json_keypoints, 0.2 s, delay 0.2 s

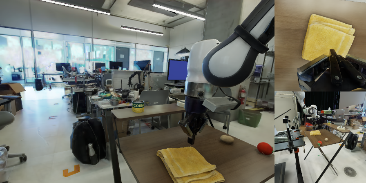R 593 157 111, 1 2 -100, -12 99 2, 0. Camera 264 527 367, 90 -40 -18, -40 -92 4
{"arm": {"points": [592.3, 154.9, 230.7, 594.5, 147.4, 110.5, 592.1, 167.3, 110.9]}}

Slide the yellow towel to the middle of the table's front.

{"arm": {"points": [597.8, 157.3, 229.4, 598.5, 147.3, 109.4, 595.7, 167.1, 109.4]}}
